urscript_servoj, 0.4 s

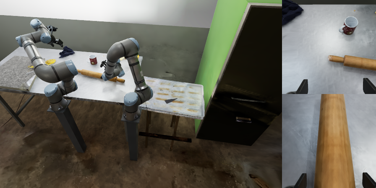R joints -44 -119 -123 5 111 -29, 452 61 41, 10 61 -78, 99 -16 0, 87. L joints -45 -53 -111 -86 69 42, 375 408 413, 47 -3 -88, 0 -100 3, 87. Camera -925 -577 1210, 70 11 -71, 15 -99 0
servoj([-0.7674, -2.0764, -2.1507, 0.0842, 1.9327, -0.5102]) # right
rq_move(0) # right
servoj([-0.7777, -0.9330, -1.9395, -1.5020, 1.2128, 0.7250]) # left
rq_move(0) # left

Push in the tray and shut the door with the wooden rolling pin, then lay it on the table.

servoj([-0.7816, -1.9814, -2.1627, -0.0013, 1.9410, -0.5213]) # right
